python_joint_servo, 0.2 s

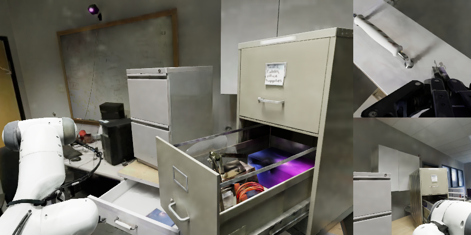R joints 58 40 7 -130 -83 111 123, 362 295 -89, 78 -44 -44, 6 76 -65, 0. Camera -190 -546 674, 81 53 -23, 54 -84 -4
arm.servo_j([1.016, 0.698, 0.117, -2.264, -1.454, 1.932, 2.145])
arm.gripper.move(0.000)

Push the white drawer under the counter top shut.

arm.servo_j([1.000, 0.714, 0.088, -2.227, -1.511, 1.954, 2.136])
